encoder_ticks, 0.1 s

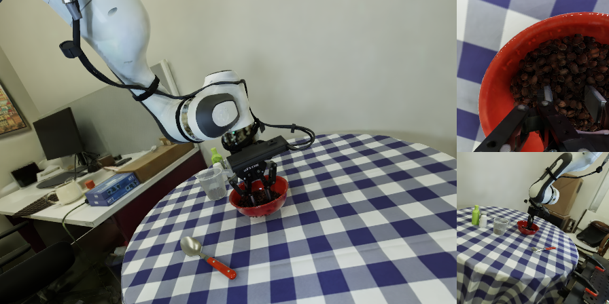R joints -4 43 -5 -109 5 153 -54, 609 -88 27, -1 0 -100, -68 73 0, 36. Camera 128 -393 362, 77 57 -30, 48 -82 -32
2004,2539,1996,805,2104,3785,1436,36

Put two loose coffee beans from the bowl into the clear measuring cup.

2002,2540,1999,806,2107,3788,1434,36
